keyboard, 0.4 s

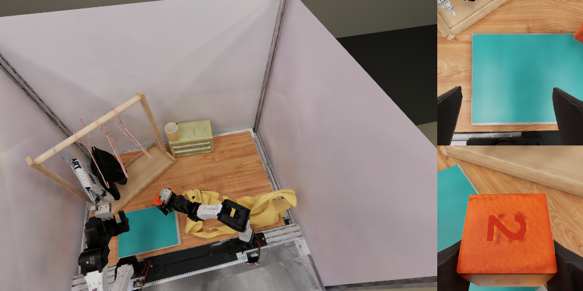R -316 1186 425, -91 21 36, 36 -2 93, 62. L -468 1043 279, -16 60 78, 98 -3 21, 87. Camera 1334, 0 83 56, 100 0 0

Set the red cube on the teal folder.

R> a33 f24 s42 q4 x41 L> d1 f1 w1
